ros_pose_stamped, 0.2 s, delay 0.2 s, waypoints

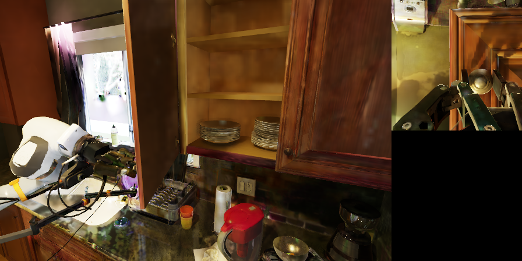R 309 202 596, 84 -43 -34, 45 89 0, 31. Camera 337 -331 835, 27 94 -23, 96 -27 0
pose: {position: {x: 0.3092, y: 0.2017, z: 0.5957}, orientation: {x: 0.189, y: 0.795, z: -0.135, w: 0.560}}
gripper: {position: 0.0312}

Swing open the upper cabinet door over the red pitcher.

pose: {position: {x: 0.2926, y: 0.2179, z: 0.5947}, orientation: {x: 0.192, y: 0.796, z: -0.136, w: 0.558}}
gripper: {position: 0.0792}
